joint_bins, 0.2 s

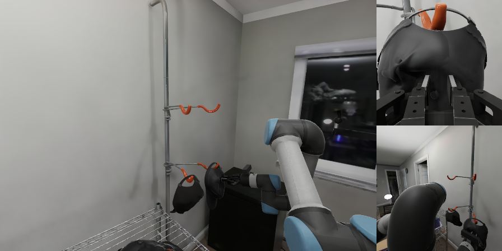R joints -233 -33 111 -229 -28 -26, 632 -261 53, 95 20 -23, 20 -98 0, 21. Camera 59 636 576, 70 -69 -18, -70 -71 1

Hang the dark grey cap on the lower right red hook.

128 128 128 128 128 128 1
